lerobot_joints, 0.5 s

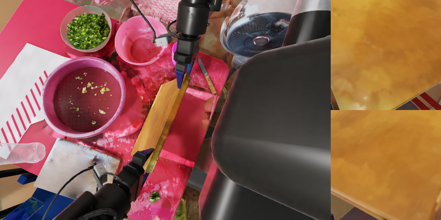R joints 69 -117 -63 -121 36 -58 104, 227 -194 249, -12 61 -78, -7 -79 -61, 97. L joints -28 64 -11 -129 106 86 29, 222 107 245, -15 -61 -78, 13 -79 59, 97. Camera 192 45 841, 8 -19 -98, -92 -40 0
{"right_j1.pos": 68.7, "right_j2.pos": -116.7, "right_j3.pos": -63.3, "right_j4.pos": -121.5, "right_j5.pos": 36.1, "right_j6.pos": -57.5, "right_j7.pos": 103.6, "right_grip.pos": 94, "left_j1.pos": -27.8, "left_j2.pos": 64.1, "left_j3.pos": -10.6, "left_j4.pos": -129.5, "left_j5.pos": 105.9, "left_j6.pos": 85.8, "left_j7.pos": 28.7, "left_grip.pos": 94}

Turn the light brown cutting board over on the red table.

{"right_j1.pos": 74.2, "right_j2.pos": -111.3, "right_j3.pos": -57.7, "right_j4.pos": -132.6, "right_j5.pos": 42.9, "right_j6.pos": -49.7, "right_j7.pos": 102.6, "right_grip.pos": 92, "left_j1.pos": -11.9, "left_j2.pos": 63.6, "left_j3.pos": -9.3, "left_j4.pos": -140.2, "left_j5.pos": 100.0, "left_j6.pos": 80.7, "left_j7.pos": 29.6, "left_grip.pos": 92}
